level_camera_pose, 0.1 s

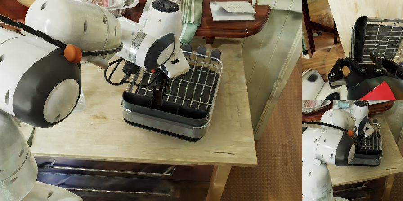R 36 835 690, 0 100 0, 29 0 96, 76. Camera 1050, 0 78 62, 100 0 0
R509709422500600500529500596076

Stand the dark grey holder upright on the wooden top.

R509709422499600500529500596076
